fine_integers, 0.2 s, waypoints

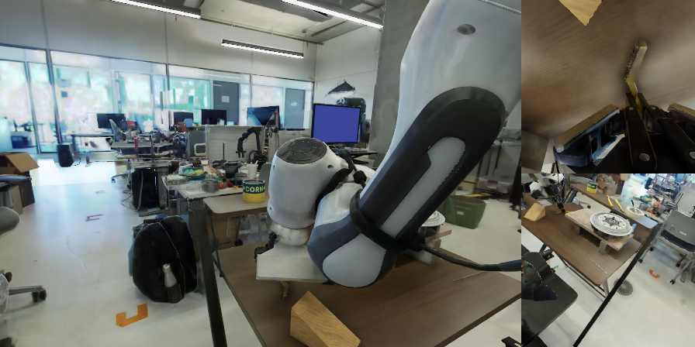R 697 267 18, 44 -18 -88, 40 92 1, 7. Camera 243 530 358, 89 -40 -20, -40 -91 2
69738,26661,1837,5480,25989,-1233,688

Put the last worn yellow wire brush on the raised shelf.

69321,26546,8749,5556,26068,-1361,0
